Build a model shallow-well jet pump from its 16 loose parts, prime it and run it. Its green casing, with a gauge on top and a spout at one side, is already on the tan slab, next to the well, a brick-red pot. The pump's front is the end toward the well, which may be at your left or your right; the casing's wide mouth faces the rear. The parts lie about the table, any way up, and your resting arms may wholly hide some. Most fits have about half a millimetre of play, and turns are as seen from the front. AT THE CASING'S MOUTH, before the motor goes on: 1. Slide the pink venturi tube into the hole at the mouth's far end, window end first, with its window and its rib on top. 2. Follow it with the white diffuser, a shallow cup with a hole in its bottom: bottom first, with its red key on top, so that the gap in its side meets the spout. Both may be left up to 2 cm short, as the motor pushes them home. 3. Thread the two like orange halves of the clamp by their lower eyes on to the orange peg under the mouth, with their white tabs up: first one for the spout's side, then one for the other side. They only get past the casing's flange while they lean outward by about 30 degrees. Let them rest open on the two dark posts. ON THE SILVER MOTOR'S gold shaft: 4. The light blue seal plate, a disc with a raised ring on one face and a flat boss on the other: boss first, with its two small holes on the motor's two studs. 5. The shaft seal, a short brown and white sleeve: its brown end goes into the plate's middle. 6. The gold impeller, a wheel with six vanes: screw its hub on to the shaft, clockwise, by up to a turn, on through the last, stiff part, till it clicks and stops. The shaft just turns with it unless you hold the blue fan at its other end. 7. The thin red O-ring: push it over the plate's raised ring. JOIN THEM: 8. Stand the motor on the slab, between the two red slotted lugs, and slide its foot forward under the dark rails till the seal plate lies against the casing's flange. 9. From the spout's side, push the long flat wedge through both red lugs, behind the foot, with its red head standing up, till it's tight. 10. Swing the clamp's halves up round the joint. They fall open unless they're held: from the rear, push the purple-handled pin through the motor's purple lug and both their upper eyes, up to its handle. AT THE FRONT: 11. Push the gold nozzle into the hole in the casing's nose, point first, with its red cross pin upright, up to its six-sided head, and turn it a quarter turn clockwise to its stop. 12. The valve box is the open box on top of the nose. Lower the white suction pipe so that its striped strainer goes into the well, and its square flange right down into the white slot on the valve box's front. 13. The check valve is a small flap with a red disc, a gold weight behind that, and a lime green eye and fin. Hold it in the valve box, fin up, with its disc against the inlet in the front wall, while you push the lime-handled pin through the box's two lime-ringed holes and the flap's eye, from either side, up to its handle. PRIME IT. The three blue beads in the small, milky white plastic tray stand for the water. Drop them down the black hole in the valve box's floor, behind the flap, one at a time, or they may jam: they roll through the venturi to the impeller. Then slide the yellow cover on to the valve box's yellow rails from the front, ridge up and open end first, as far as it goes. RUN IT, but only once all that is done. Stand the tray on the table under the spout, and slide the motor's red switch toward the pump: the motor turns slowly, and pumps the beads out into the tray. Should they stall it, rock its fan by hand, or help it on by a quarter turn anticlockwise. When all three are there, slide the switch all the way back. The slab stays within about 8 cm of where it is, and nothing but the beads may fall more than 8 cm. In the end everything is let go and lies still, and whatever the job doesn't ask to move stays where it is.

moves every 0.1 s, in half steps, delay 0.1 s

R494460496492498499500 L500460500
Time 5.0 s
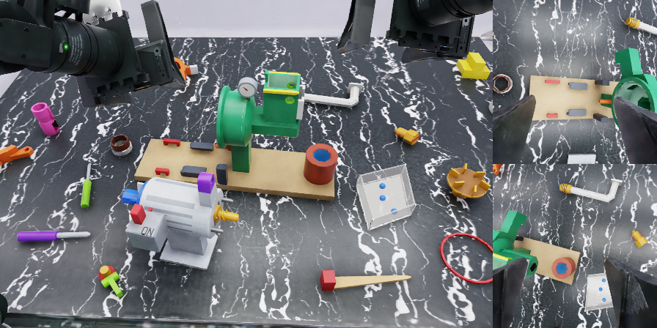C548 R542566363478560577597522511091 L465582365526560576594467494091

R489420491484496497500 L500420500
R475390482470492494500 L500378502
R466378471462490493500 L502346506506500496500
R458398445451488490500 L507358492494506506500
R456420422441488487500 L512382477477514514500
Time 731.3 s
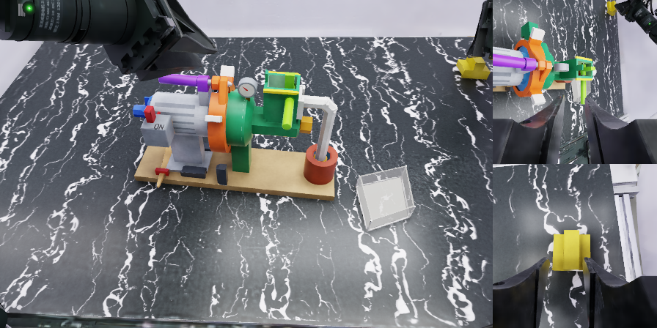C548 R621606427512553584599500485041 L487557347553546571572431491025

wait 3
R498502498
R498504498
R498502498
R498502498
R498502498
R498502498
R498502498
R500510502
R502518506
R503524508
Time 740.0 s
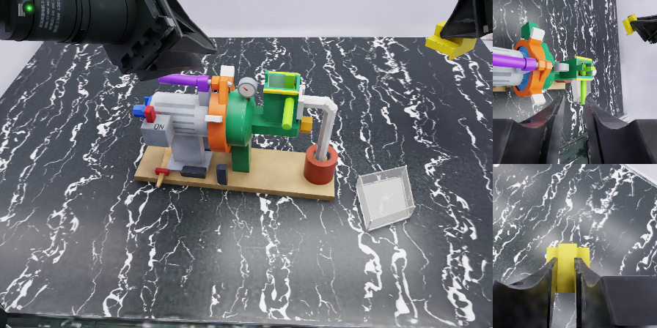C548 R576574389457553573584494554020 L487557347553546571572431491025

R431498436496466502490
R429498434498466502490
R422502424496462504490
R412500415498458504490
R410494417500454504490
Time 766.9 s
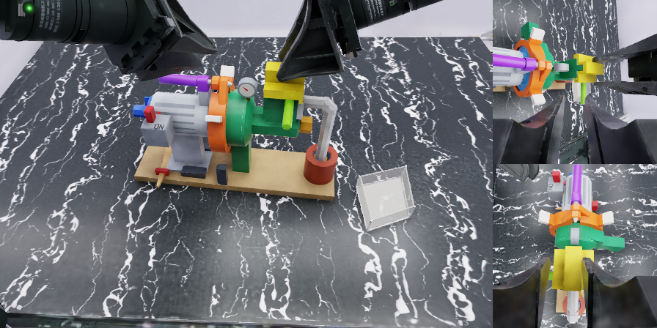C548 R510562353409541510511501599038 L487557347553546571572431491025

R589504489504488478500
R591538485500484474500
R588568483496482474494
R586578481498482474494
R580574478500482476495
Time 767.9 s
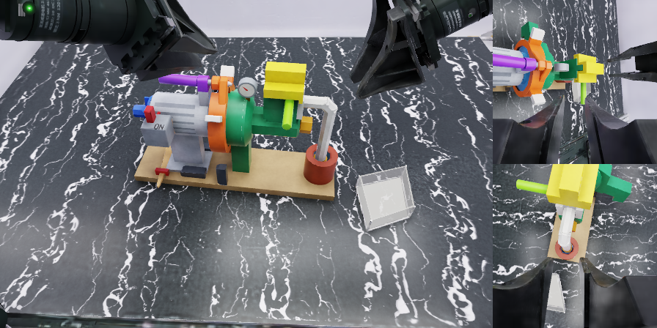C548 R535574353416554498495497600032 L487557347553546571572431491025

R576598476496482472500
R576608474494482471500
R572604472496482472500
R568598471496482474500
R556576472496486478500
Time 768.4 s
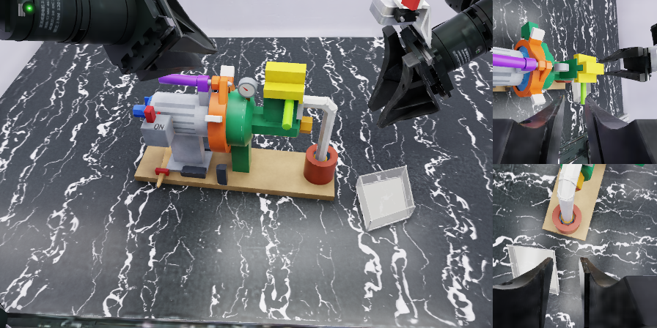C548 R545590353422562492486495599032 L487557347553546571572431491025

R548566478496486478500
R542562479496488480500
R538560479496488480500
R538558479495490482500
R536552479495492482500
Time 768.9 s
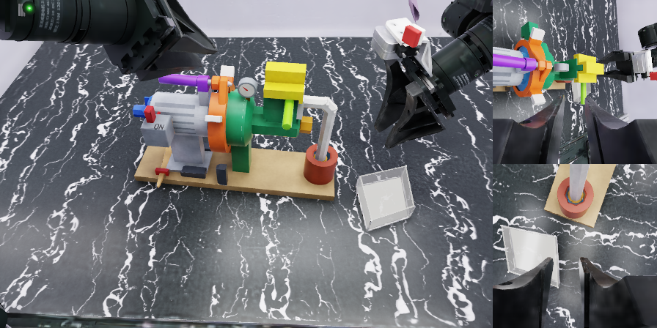C548 R548598352425565488481495598032 L487557347553546571572431491025

R536546481495494484500
R534542481493494483500
R534542479493494485500
R532542478493494485500
R532538476493494485500
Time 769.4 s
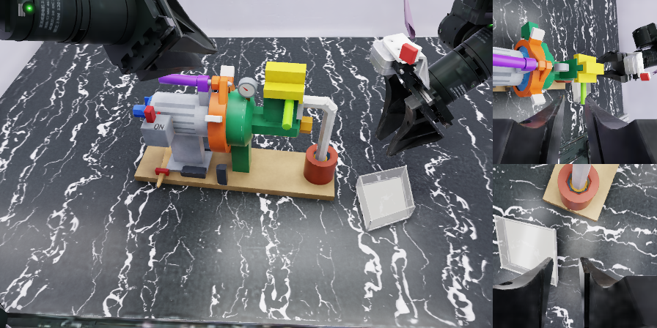C548 R550603353427568487478495597032 L487557347553546571572431491025

R530532476493496485500
R528526476491496485500
R526522476491496487500
R526520476491498487500
R526520476491498487500
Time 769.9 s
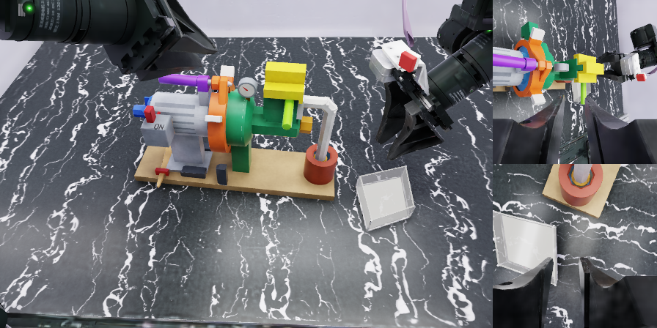C548 R551604353428568487477494597032 L487557347553546571572431491025

R526518476491498487500
R522516478491498489500
R516512479493498491500
R507506483492498495500
R503504486
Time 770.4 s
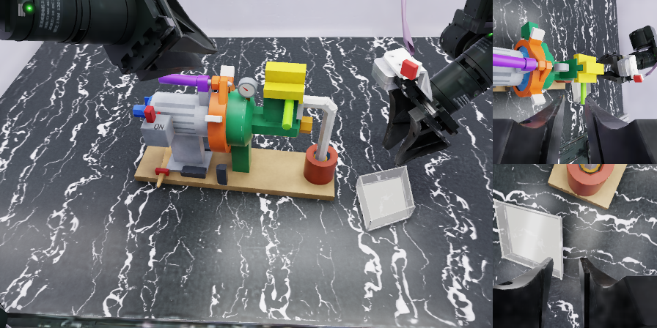C548 R554607351432572485476497597032 L487557347553546571572431491025

R500500494
hold
hold
R498498504
R498496504
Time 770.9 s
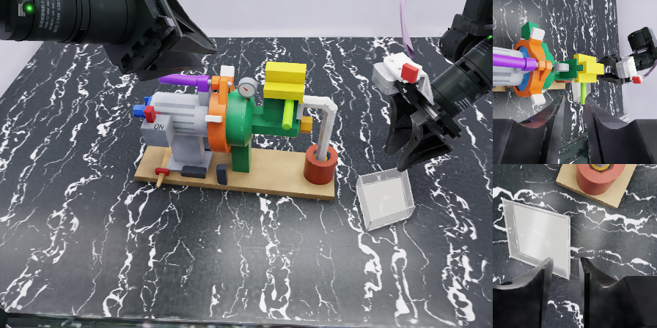C548 R554607349433572483475500597032 L487557347553546571572431491025

R498496504
R498496504
R498498504
R498498504
R498498504
R496506504
R494516502
R494524502
R492534499
R492528499
R492528501
R492524503
R492524501
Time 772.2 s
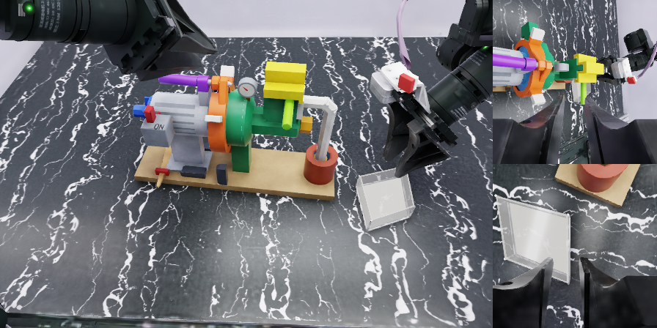C548 R554611349433572483475500597032 L487557347553546571572431491025

R492526499
R492526499
R492528499
R492522499
R492516499
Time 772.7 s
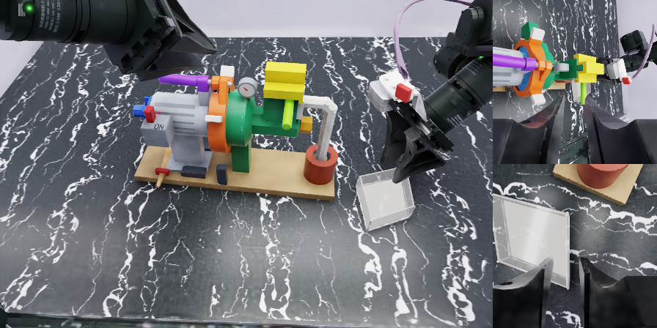C548 R554614349433572483475500597032 L487557347553546571572431491025

R492510501
R492508499
R492508497
R492508497
R494506498
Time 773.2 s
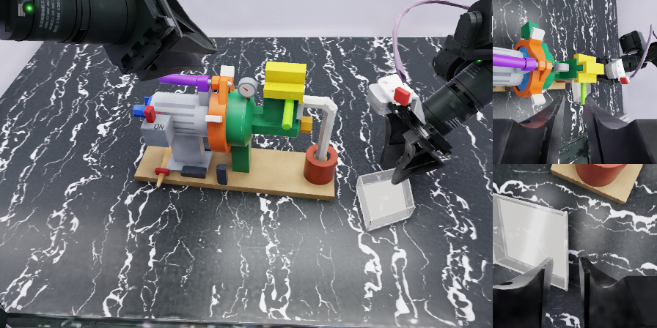C548 R554616349432572483476500597032 L487557347553546571572431491025

R494502500
R494502500
R494500500
R496500500
hold
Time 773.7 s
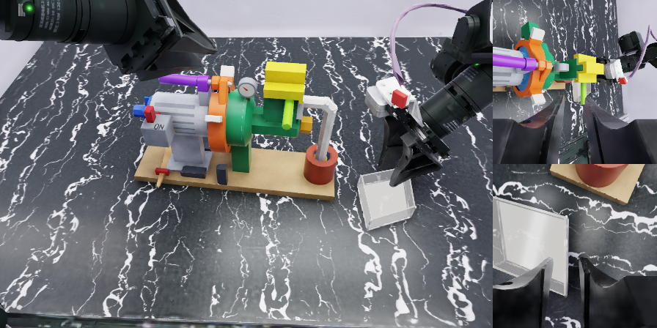C548 R554616349432572484476500597032 L487557347553546571572431491025

R500498500500500500468
R500498500500500500468
R500498500500500500480
hold
hold
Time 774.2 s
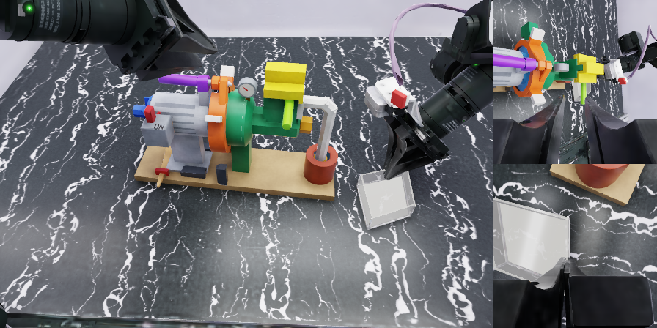C548 R554616349432572484476500597002 L487557347553546571572431491025

hold
R500482500
R500468500
R500454500
R502440502
R501442508
R501450508506500500499
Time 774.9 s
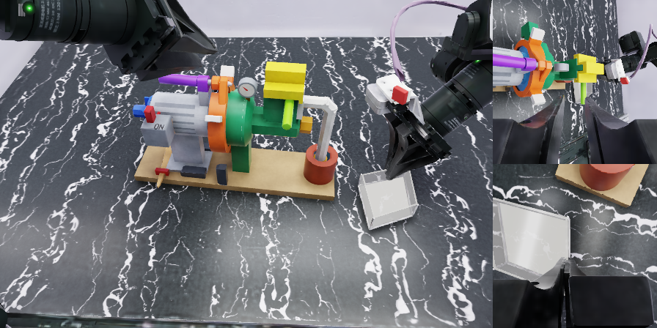C548 R554614348432571481476503597002 L487557347553546571572431491025

R502460506508500501499
R501464508508500501499
R501466510508500501499
R501466510508500501499
R501468510508500501499
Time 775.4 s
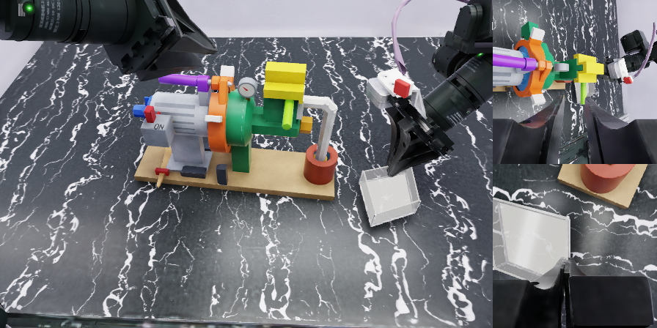C548 R553612348432571481476503597002 L487557347553546571572431491025

R501478508508500501499
R502490504
hold
R500506500
R500506500
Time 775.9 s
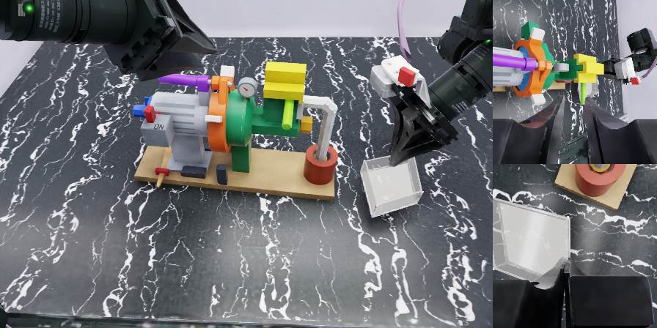C548 R553608349432572484476499597002 L487557347553546571572431491025

R500506500
R500506500
R500506500
R500506500
R500506500
R500506500
R500506500
R490516527498502500499
R480526553498504500499
R472534578498506500499
R475528566500506500499
R489514569500512500499
R502502576498518500499
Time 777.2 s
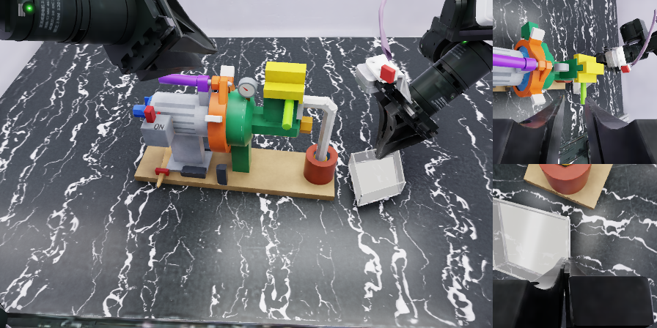C548 R550613358432572484477499597002 L487557347553546571572431491025

R512496597498524500499
R510500575496520500499
R511498567492526499499
R511490569490532499499
R507482585492538499499
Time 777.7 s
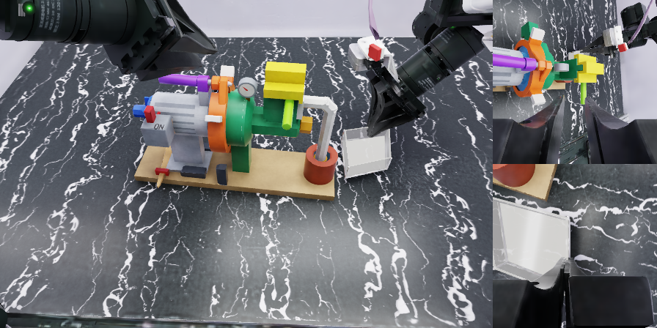C548 R550612372431572491485498599002 L487557347553546571572431491025

R483484583494540502499
R460490573492540501499
R439494567492540501499
R419498562496534502499
R405504555498530500499
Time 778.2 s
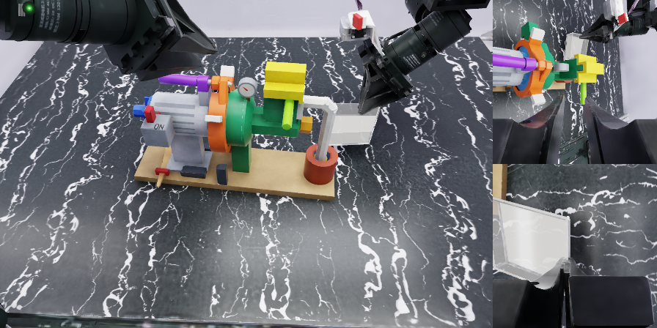C548 R545610385431572503507502600002 L487557347553546571572431491025

R404508551500528500499
R436510545500524498499
R441516541502522496499
R439520539502522496499
R423520540504520494499
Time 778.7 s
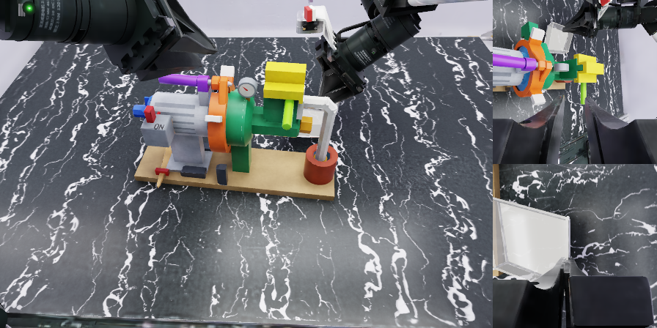C548 R530610388430571507514505599002 L487557347553546571572431491025

R437516535504518494499
R433518531504516494499
R443512534506516496499
R445508538508516497499
R453506540510514497499
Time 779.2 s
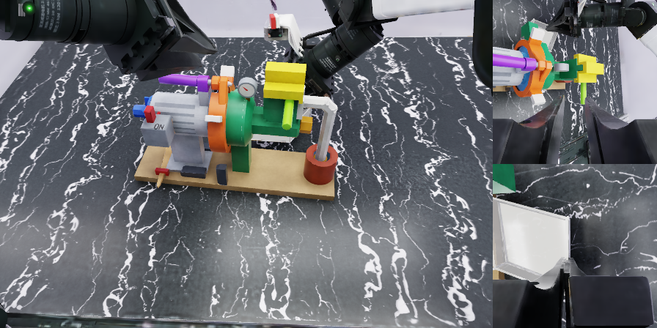C548 R516614388431572508520507598002 L487557347553546571572431491025

R459502537510512497499
R468500528512510497499
R478498522512510497499
R484500519512510497499
R489500515510508497499
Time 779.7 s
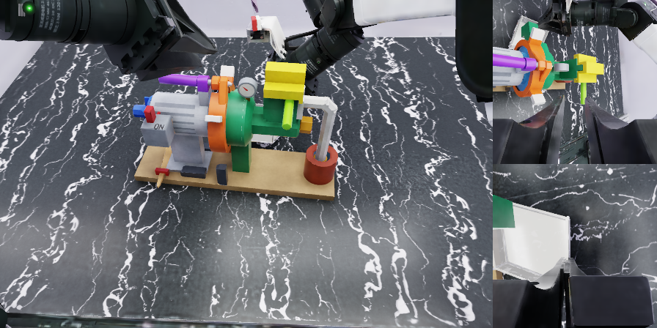C548 R510615389432572510521506598002 L487557347553546571572431491025

R491502509508508497499
R489496507508508499499
R488496505510508499499
R486492503510508497499
R490492503508506497499
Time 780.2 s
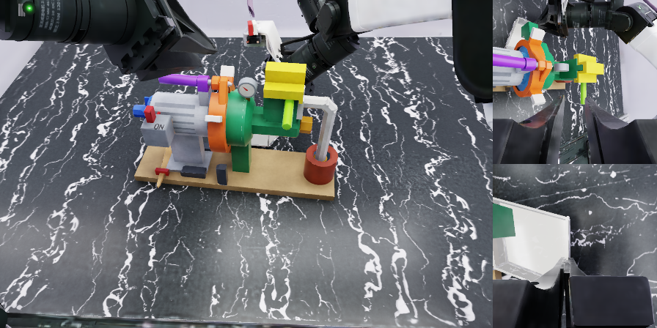C548 R509616388431572511522506597002 L487557347553546571572431491025

R492492503508506497499
R496492506508506497499
R499492508506506496499
R499492508506506496499
R499492508506506496499
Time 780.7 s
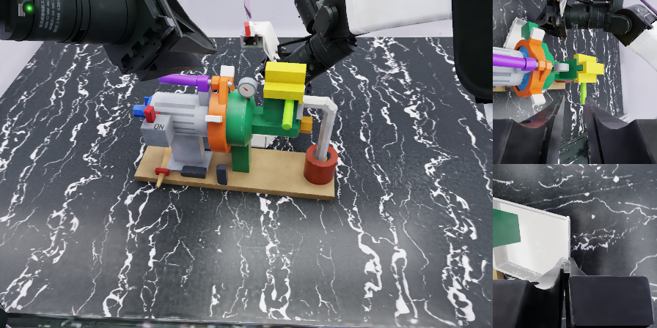C548 R508616387431572511522506597002 L487557347553546571572431491025

R499492508506506496499
R499492508506506496499
R501492508506504496499
R502492506
R502494506
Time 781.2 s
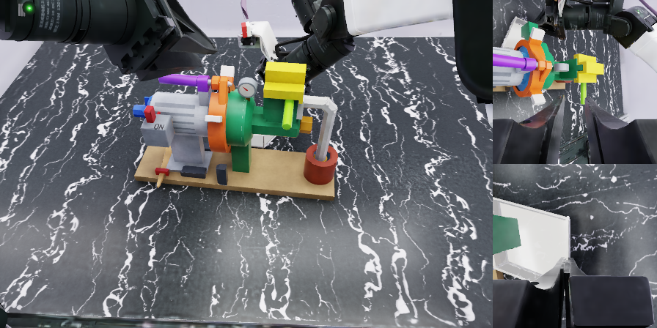C548 R507616387433573514524503597002 L487557347553546571572431491025

R504494506
R502494504
R502494502
R502494502
R502494502
R500496502
R498494500
R498496500
R498496500
R500496500
hold
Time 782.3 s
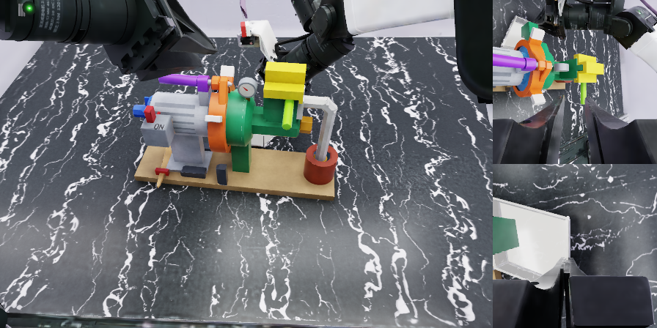C548 R508616388434573515525502597002 L487557347553546571572431491025

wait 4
R496502500
R496506500
R494508500
R496510502
R494514500
R496516500
R496516500
R496516498
